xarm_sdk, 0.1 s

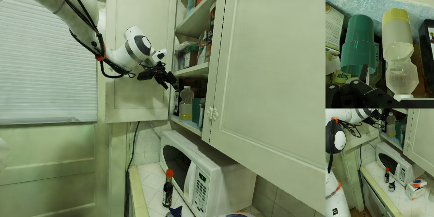R 685 134 551, 71 -18 -68, 23 97 -1, 88. Camera 134 -337 525, 71 69 -12, 70 -71 7
arm.set_servo_cartesian([685.3, 134.5, 550.9, -179.4, 47.0, 167.0])
arm.set_gripper_position(849)

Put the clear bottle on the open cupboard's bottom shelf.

arm.set_servo_cartesian([686.4, 135.0, 551.8, -179.5, 46.9, 167.0])
arm.set_gripper_position(850)
